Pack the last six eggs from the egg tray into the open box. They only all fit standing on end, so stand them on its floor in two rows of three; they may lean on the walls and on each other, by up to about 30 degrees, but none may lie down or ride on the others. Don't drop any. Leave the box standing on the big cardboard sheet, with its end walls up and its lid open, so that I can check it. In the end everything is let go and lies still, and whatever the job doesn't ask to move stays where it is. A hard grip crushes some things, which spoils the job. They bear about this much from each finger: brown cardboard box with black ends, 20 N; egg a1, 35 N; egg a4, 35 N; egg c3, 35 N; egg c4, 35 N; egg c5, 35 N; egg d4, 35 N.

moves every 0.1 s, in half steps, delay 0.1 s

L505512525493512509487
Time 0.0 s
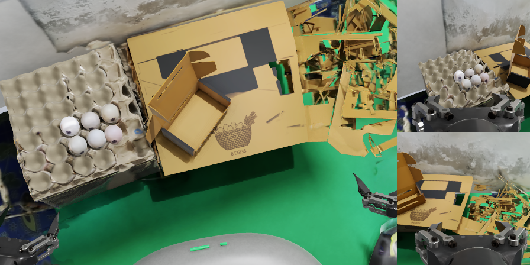C576 R587749297470559575593501537098e595710151 L421750274510561579599498489097e451712136

L507524551488526516487
L511524564485532518478e345506553
L514530558483530518485e289436550
L518532557485530520478
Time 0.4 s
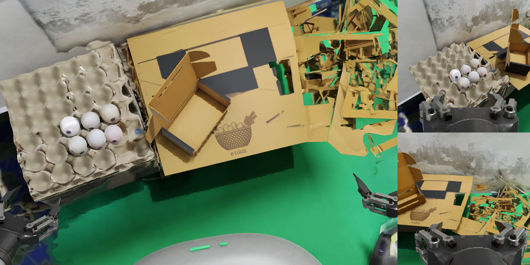C576 R587749297470559575593501537098e595710151 L423754284516569571596507472077e430710143

L520542547481532522485
L522542545481532520478e326382634
L519538549483530522485
L524538548483530522490
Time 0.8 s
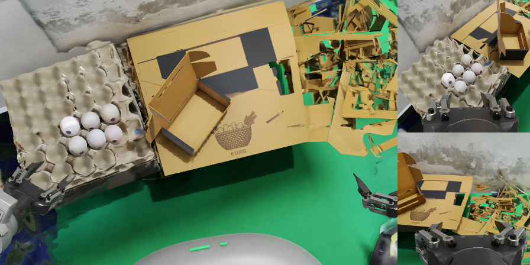C576 R587749297470559575593501537098e595710151 L428760296520579558585515450052e390688164

L526538546483530520500e429420664
L522538543483530522500e454430657
L526542544481530524500e474444656
L523546550480536528500e485414696
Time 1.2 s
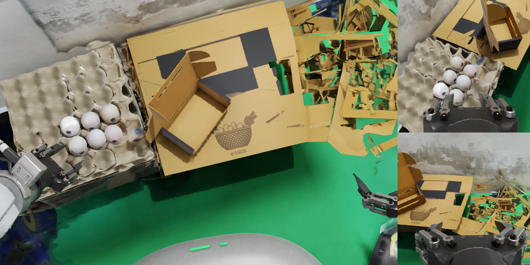C576 R587749297470559575593501537098e595710151 L436766304521586547573518434046e377676192

L507538539482530528500e490404676
L502544547479536535500e505382713
L482536540481530536500e507384681
L474536543480532542500e524374693
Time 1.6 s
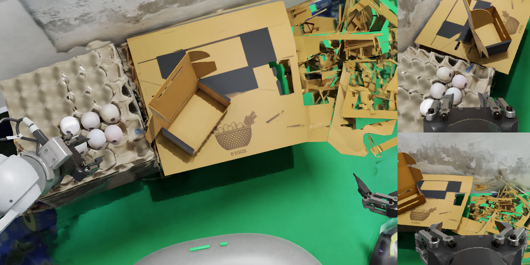C576 R587749297470559575593501537098e595710151 L448772309525589538563515424046e377671214

L465534546482532544500e536374691
L461530545484530542500e547384672
L455516536489520533500e539408614
L474508525496512518500e529450565
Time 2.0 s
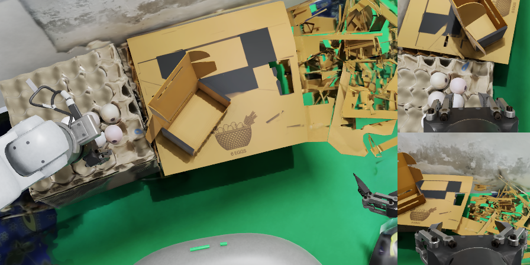C576 R587749297470559575593501537098e595710151 L448776314514595527547518413046e381660237

L501516506495508507500
L513510508495508505500
L509506511495506505500e528472544
L507506509497506506500e530466545
